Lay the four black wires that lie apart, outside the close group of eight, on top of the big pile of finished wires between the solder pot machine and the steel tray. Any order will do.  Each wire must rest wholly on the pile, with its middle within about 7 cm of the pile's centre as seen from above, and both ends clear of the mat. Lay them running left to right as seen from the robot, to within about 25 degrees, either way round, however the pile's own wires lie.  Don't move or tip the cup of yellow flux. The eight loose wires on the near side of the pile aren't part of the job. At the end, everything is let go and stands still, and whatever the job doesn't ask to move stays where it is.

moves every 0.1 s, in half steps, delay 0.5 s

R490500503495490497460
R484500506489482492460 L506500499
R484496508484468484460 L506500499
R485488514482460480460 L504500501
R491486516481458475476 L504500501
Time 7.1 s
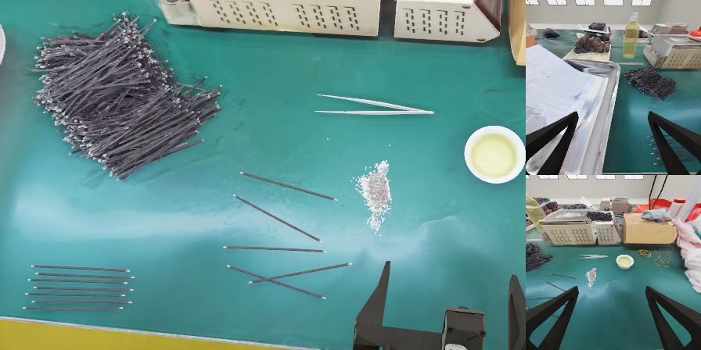C575 R519679274512537592599500487099e516675153 L403680284510538592599500490099e380675166

R484488516480454476492 L504500501
R485494514477454477500
R495500514477456477500
R495504514474456477500
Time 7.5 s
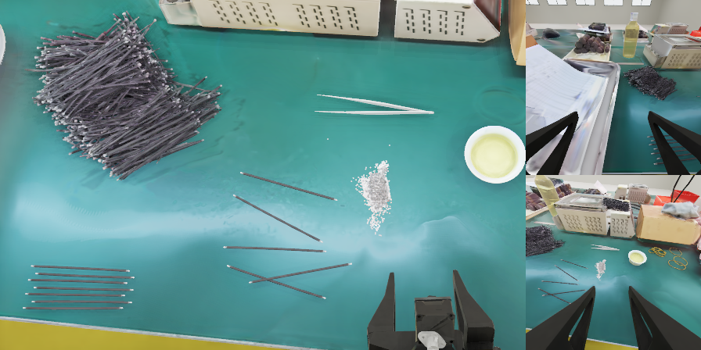C575 R514682274496549587599491510033e524673157 L403680284510538592599500490099e380675166

R498506513474458474500
R496504517476458476500
R495506514474456477500
R498508513474458477500
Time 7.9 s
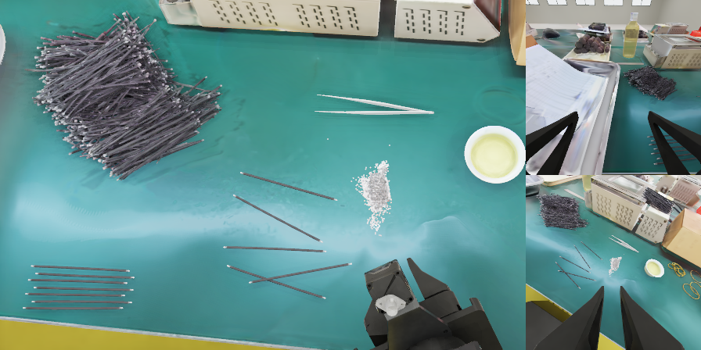C575 R507681275476564573587480546023e540667168 L403680284510538592599500490099e380675166

R502508514474460477500
R498510513474458477500
R497512515473458476500
R494512515474462477500e506424599
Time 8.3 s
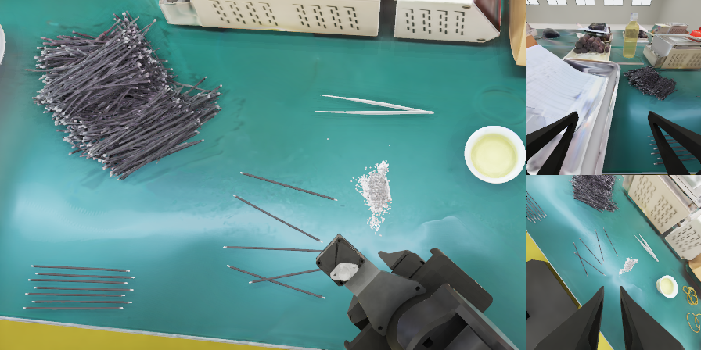C575 R502682275467581548561479576023e550658184 L403680284510538592599500490099e380675166

R487512518477466481500e498422597
R492512511481470482500
R498512513485482487500
R485508507491492496500
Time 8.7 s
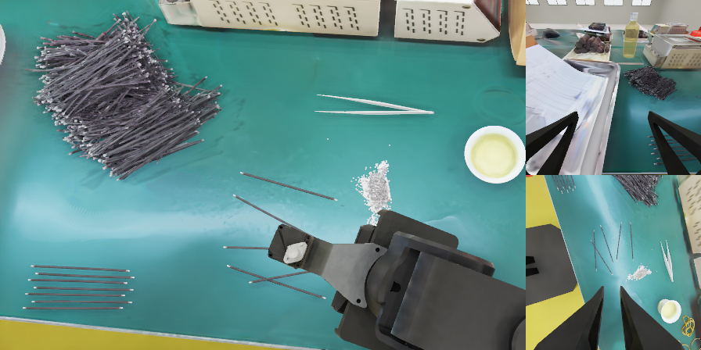C575 R500684276470593521528487595023e553647202 L403680284510538592599500490099e380675166

R485502507e495480521
R497496505e505482511
R510492507
R513492506
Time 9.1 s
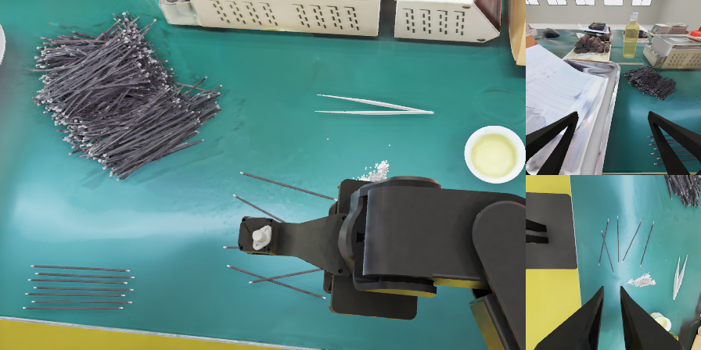C575 R499687277480598503506498600023e552636216 L403680284510538592599500490099e380675166

R513492506
R508494506
R507494505
R503498502
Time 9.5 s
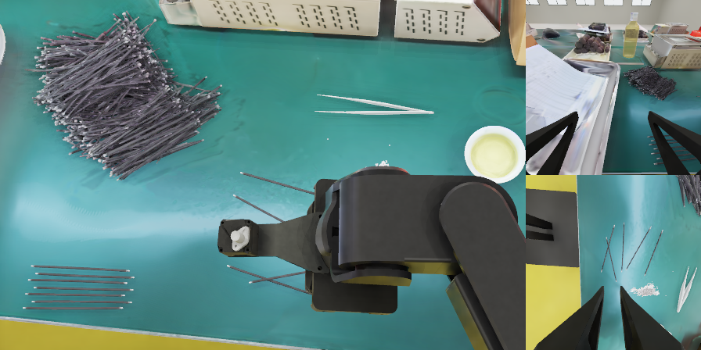C575 R495688277479598501504500600023e551634219 L403680284510538592599500490099e380675166

hold
hold
hold
hold
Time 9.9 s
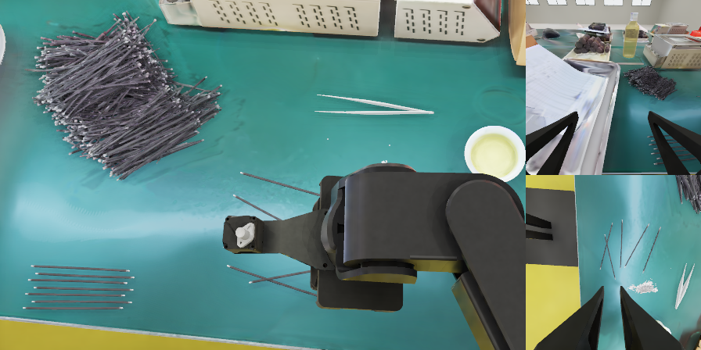C575 R496687278480598501504500600023e551634219 L403680284510538592599500490099e380675166

R479508509
R455516515
R432526521e456498538
R407530518499494504500e443500546
R429532514500494497500
R444538510
R460538501
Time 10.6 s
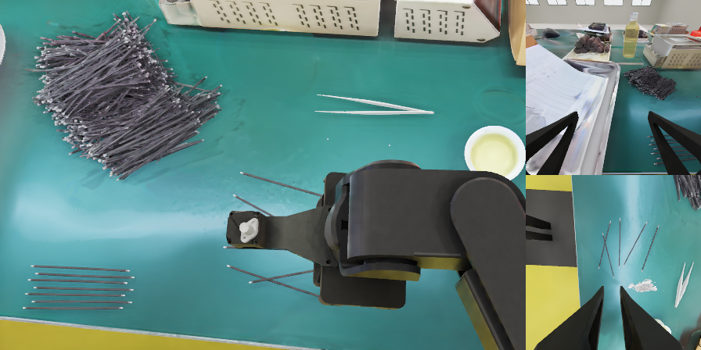C575 R497688279481598502508500600023e549634221 L403680284510538592599500490099e380675166

R468536497
R475532494
R477530491
R475524490
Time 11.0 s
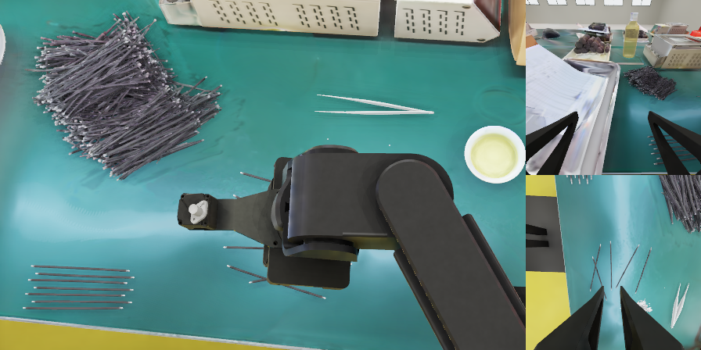C575 R485693284480598503507499600023e543634226 L403680284510538592599500490099e380675166

R478524487
R476524486
R476524486
R474524484496496502500
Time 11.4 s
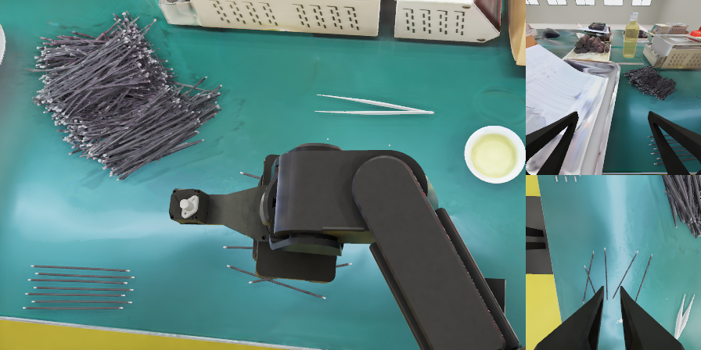C575 R483697285480598503508498600023e539635227 L403680284510538592599500490099e380675166

R475522483497496500500
R477522484
R474522484497494500500
R474522484497494500500
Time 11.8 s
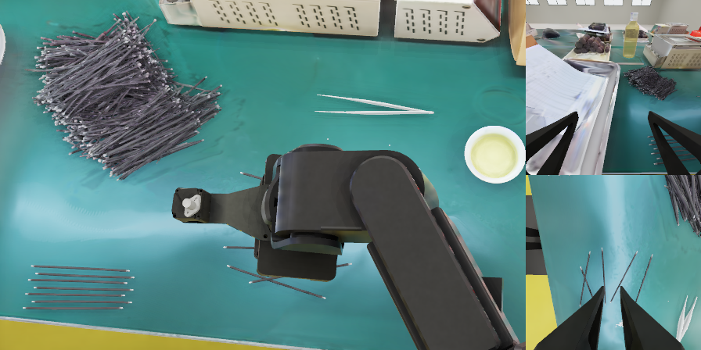C575 R484699286480598504508498600023e539635228 L403680284510538592599500490099e380675166

R476520486
R476518486
R476516486
R474514484
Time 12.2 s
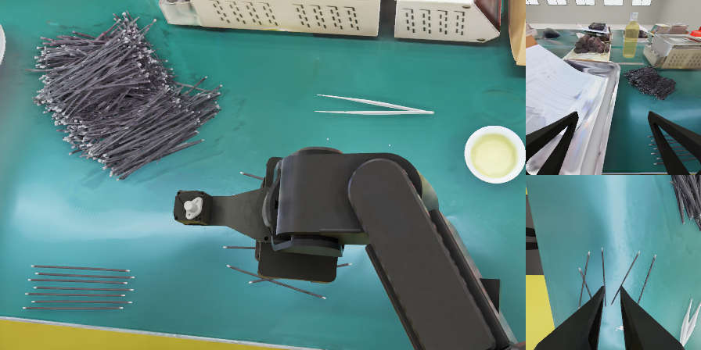C575 R484701286480598504508498600023e538636228 L403680284510538592599500490099e380675166

R474514484
R474514484
R479514485
R483514486
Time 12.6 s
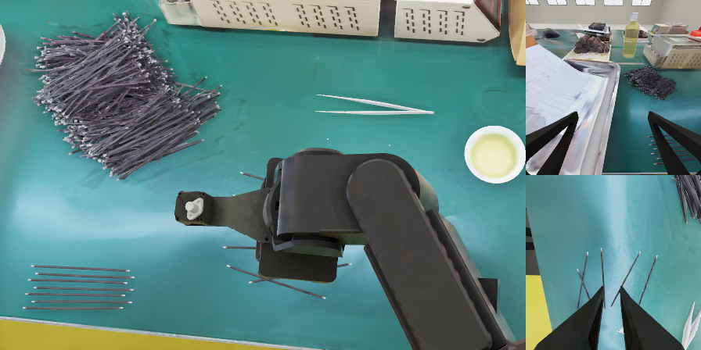C575 R484701286480598504508498600023e538636228 L403680284510538592599500490099e380675166

R488512486
R488512486
R488512486
R488512486
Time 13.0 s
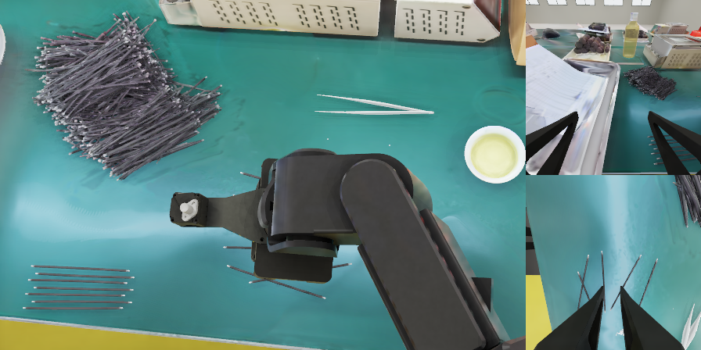C575 R482702286480598503507498600023e537636228 L403680284510538592599500490099e380675166

R488512486
R488512486
R488512486
R488512486
R488512486
R488512486
R486500485
R485488487
R484482488
R484472498
R485480504
R484492506
R490500508
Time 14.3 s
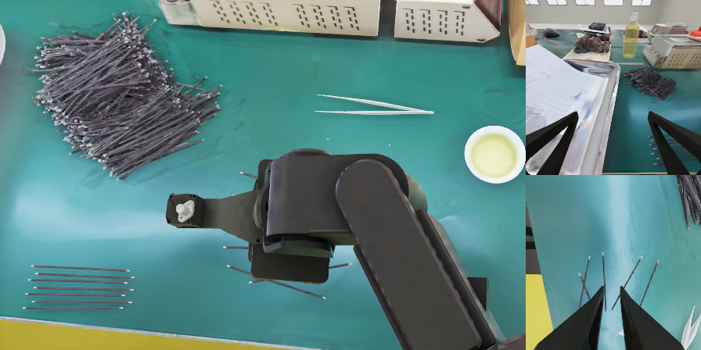C575 R481702284481598501507500600023e537636228 L403680284510538592599500490099e380675166

R494506505
R500508503
R506508502
R503508502
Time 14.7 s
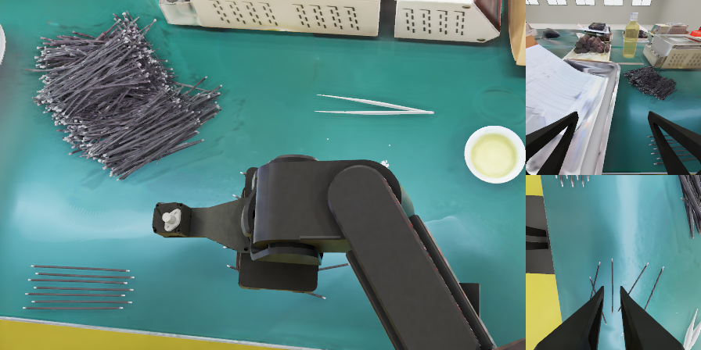C575 R479700283480598501506500600023e536637228 L403680284510538592599500490099e380675166

R502506501
R502506501
R502504501
R502504501
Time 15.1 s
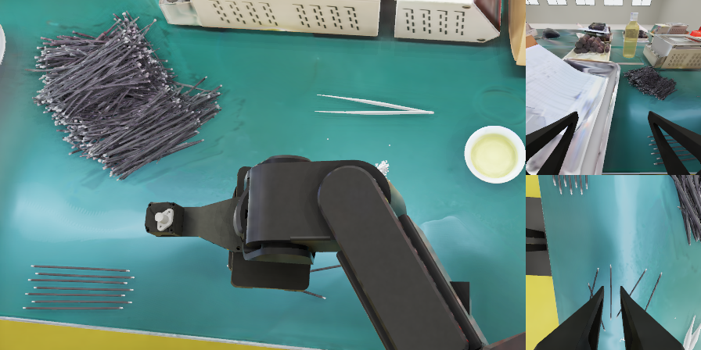C575 R478701283479598502505499600023e536637228 L403680284510538592599500490099e380675166

R502504501
R502504501
R502504501
R502504501
